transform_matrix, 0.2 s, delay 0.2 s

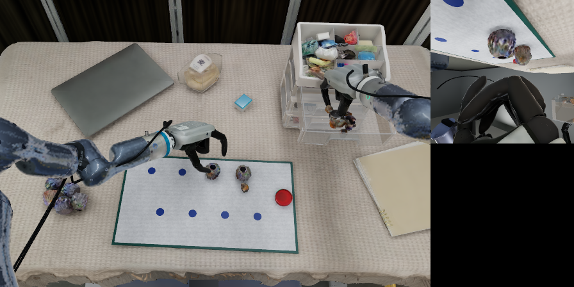R 482 -275 189, -20 27 -94, 96 26 -13, 14, tips -14 99 107, -30 118 132, -30 80 81, -46 82 72, -61 84 62. L 402 -13 78, -54 -67 -51, 78 -62 -2, 52, tips 24 92 119, 42 137 132, 35 83 74, 52 79 71, 66 78 58. Camera 9 -4 871, 49 -1 -87, 0 -100 1
right matrix: -0.206 0.958 -0.201 0.482 0.928 0.257 0.270 -0.275 0.310 -0.131 -0.942 0.189; gripper: 0.014; thumb: -0.014 0.099 0.107; index: -0.030 0.118 0.132; middle: -0.030 0.080 0.081; ring: -0.046 0.082 0.072; little: -0.061 0.084 0.062
left matrix: 0.305 0.783 -0.543 0.402 0.407 -0.622 -0.669 -0.013 -0.861 -0.017 -0.509 0.078; gripper: 0.052; thumb: 0.024 0.092 0.119; index: 0.042 0.137 0.132; middle: 0.035 0.083 0.074; ring: 0.052 0.079 0.071; little: 0.066 0.078 0.058

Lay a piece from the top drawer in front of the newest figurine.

right matrix: -0.206 0.959 -0.195 0.482 0.929 0.254 0.269 -0.275 0.308 -0.126 -0.943 0.199; gripper: 0.000; thumb: -0.014 0.099 0.108
left matrix: 0.306 0.781 -0.545 0.401 0.408 -0.625 -0.666 -0.014 -0.860 -0.018 -0.509 0.078; gripper: 0.059
